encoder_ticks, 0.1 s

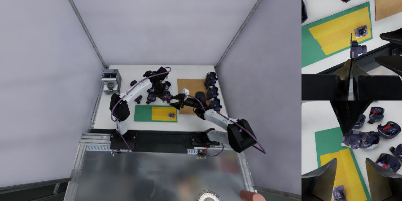R joints 27 68 25 34 -46 -6, 239 -54 178, 29 95 -12, 96 -29 -1, 52. L joints -41 104 100 -65 11 -32, 257 17 191, 14 -35 -93, -23 -92 31, 2. Camera -182 57 966, 47 5 -88, 4 -100 -3
2350,2825,2328,2435,1523,1979,52,1576,3227,3181,1303,2168,1689,2

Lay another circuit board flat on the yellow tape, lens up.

2355,2821,2345,2447,1539,1983,52,1569,3231,3202,1284,2180,1691,0
